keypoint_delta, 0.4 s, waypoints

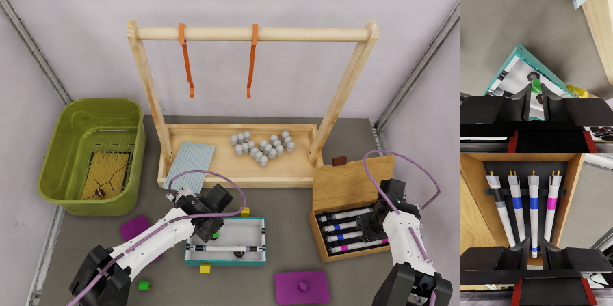R 414 978 293, 24 96 11, 18 6 -98, 25. L -47 965 294, -3 96 28, 70 -18 69, 24. Camera 1050, 1 86 50, 100 -1 0

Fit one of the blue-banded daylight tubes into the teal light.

R497504517506506469504496478 L500504499484505483516496515
